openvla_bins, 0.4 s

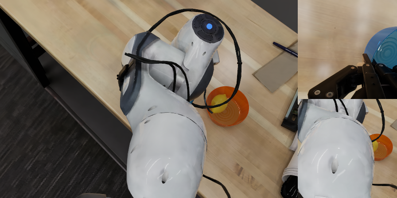R 42 -56 1047, -23 26 94, -83 -56 -5, 4. Camera 1002, 0 -40 -92

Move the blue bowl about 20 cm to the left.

128 128 128 128 128 128 0
